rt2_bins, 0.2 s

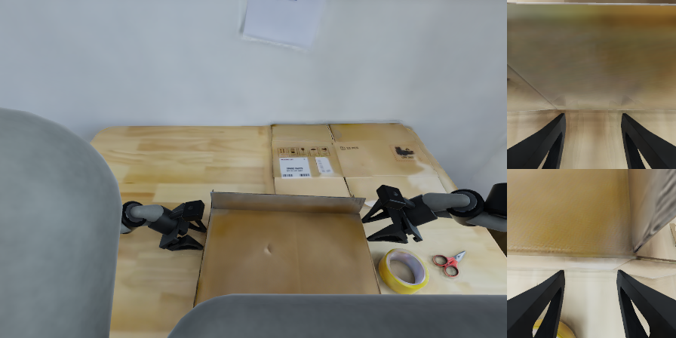R 372 -220 107, 1 70 -72, 100 -2 0, 45. L 384 189 35, -3 -70 -72, -100 4 1, 46. Base. Camera 66 62 632, 69 -1 -72, 0 -100 1

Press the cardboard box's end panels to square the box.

0 128 129 128 128 128 127 126 128 126 128 128 128 128 124 128 128 128
